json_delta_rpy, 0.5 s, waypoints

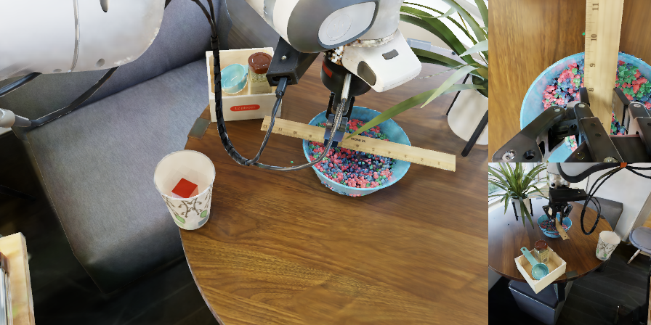R 694 113 84, -2 0 -100, 59 81 -1, 30. Camera 394 -283 639, 21 56 -80, 94 -35 0

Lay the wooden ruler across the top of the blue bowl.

{"arm": {"position": {"x": 0.7, "y": 0.5, "z": -5.5}, "rotation": {"roll": 0.2, "pitch": -1.3, "yaw": -0.1}, "grip": 0.00}}
